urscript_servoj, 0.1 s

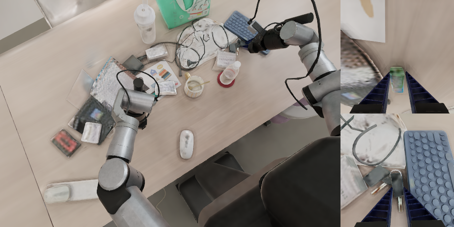R joints -37 -48 7 -37 -76 52 -143, 489 -482 15, 54 17 -82, 31 -95 0, 26. L joints -70 30 -69 -54 65 80 127, 438 189 17, -3 17 -99, -98 -19 0, 37. Camera 248 114 928, 15 -10 -98, -53 -85 0
servoj([-0.6396, -0.8383, 0.1174, -0.6486, -1.3300, 0.9071, -2.5029]) # right
rq_move(191) # right
servoj([-1.2193, 0.5162, -1.2010, -0.9366, 1.1258, 1.4027, 2.2096]) # left
rq_move(163) # left

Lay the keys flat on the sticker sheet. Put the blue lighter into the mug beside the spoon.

servoj([-0.6386, -0.8385, 0.1136, -0.6479, -1.3388, 0.9078, -2.5099]) # right
rq_move(231) # right
servoj([-1.2196, 0.5161, -1.2006, -0.9326, 1.1262, 1.4017, 2.2131]) # left
rq_move(204) # left
